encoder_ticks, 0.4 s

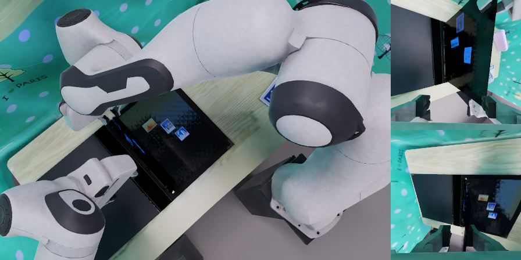R joints -12 20 39 -119 12 119 59, 451 56 212, -39 24 -89, 5 -96 -28, 19. L joints 0 -29 -2 -165 -39 121 68, 290 136 238, -16 -52 -84, 4 -85 52, 75. Camera 146 31 1056, 16 -14 -98, -64 -77 0
1912,2274,2495,699,2189,3404,2714,19,2043,1718,2022,167,1605,3419,2823,75

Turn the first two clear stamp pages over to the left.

1911,2259,2498,694,2179,3392,2730,19,2060,1678,2023,166,1637,3392,2797,76
